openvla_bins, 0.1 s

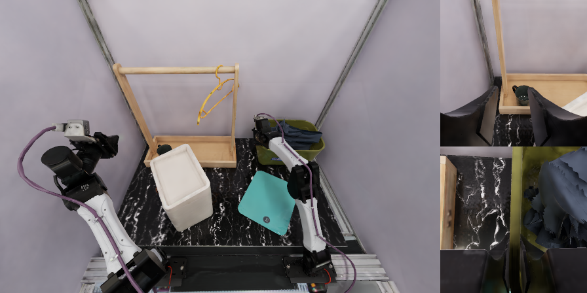R 227 -32 1021, 4 -13 99, 100 -8 -5, 9. L -394 -34 603, 0 -79 62, 100 0 0, 39. Camera 869, -1 -69 -73

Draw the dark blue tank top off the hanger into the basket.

128 128 128 129 128 129 82 128 128 128 128 128 128 116
